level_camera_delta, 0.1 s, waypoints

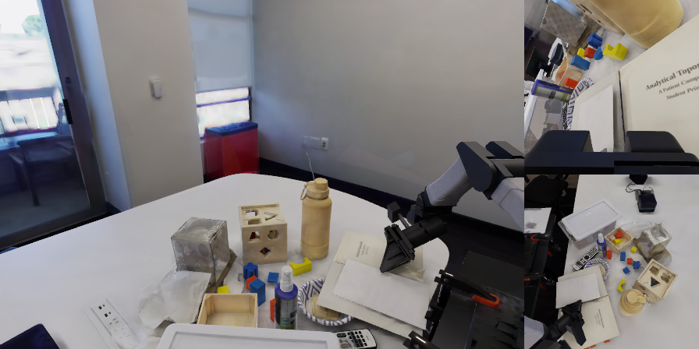R 322 558 684, -89 45 -9, 32 75 58, 7. Camera 619, -1 37 93, 100 2 0

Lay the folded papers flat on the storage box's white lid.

R490441496504500503493
